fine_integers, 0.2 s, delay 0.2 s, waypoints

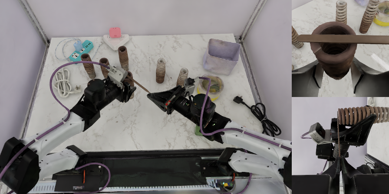R 204 3 267, 64 77 -4, -1 -4 -100, 3. L 298 97 191, 75 -62 -21, -64 -77 0, 47. Camera -184 15 936, 49 1 -87, 2 -100 -1
20391,270,26738,-15422,5462,-5466,280,29781,9719,19147,20338,-7354,16423,4663

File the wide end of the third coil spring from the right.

20589,-504,27906,-15314,5712,-5620,0,29763,9895,18742,20473,-7277,16360,132
